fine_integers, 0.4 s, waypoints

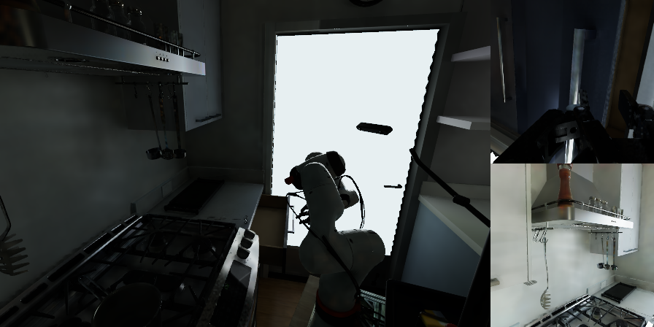R 299 -559 -32, 80 27 -54, 48 24 84, 36. Camera -59 660 694, 49 -82 -30, -86 -51 0
29897,-55920,-3187,12910,19456,10152,3626

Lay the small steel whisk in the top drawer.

34344,-52798,4646,11329,22156,7544,3662
